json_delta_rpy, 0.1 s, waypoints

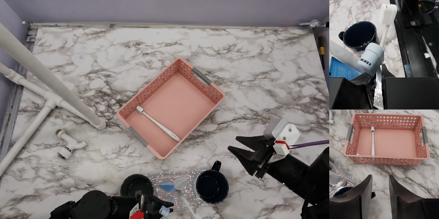R 260 -166 224, 62 73 -29, 76 -65 0, 26. L 111 -10 130, -4 -98 -17, -98 7 -18, 8. Camera 148 0 756, 34 1 -94, 2 -100 0

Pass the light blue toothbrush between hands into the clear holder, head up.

{"right": {"position": {"x": 0.7, "y": 0.3, "z": 0.5}, "rotation": {"roll": 0.0, "pitch": 0.3, "yaw": -0.1}}, "left": {"position": {"x": 0.0, "y": -0.2, "z": 0.3}, "grip": 0.00}}
